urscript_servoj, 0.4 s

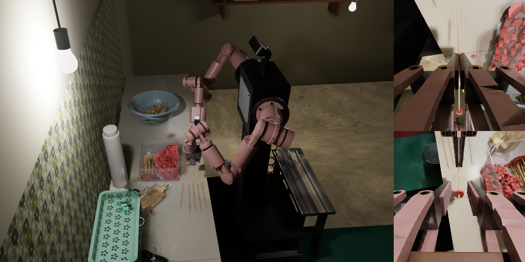R joints -55 98 66 -109 36 102 -16, 290 28 155, 12 58 -80, 98 -21 0, 25. L joints -111 -109 112 -119 -30 120 -138, 309 124 97, -11 -50 -86, 98 -20 0, 2. Camera 444 1559 1282, -8 -82 -56, -99 10 0
servoj([-0.9571, 1.7054, 1.1512, -1.9054, 0.6211, 1.7746, -0.2721]) # right
rq_move(178) # right
servoj([-1.9360, -1.8949, 1.9583, -2.0744, -0.5158, 2.0954, -2.4155]) # left
rq_move(250) # left

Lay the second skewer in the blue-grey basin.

servoj([-0.5368, 2.0055, 1.1295, -1.1508, 0.4050, 1.8520, -0.3044]) # right
rq_move(185) # right
servoj([-2.1057, -1.9413, 2.1508, -1.9989, -0.3961, 2.3041, -2.5939]) # left
rq_move(255) # left
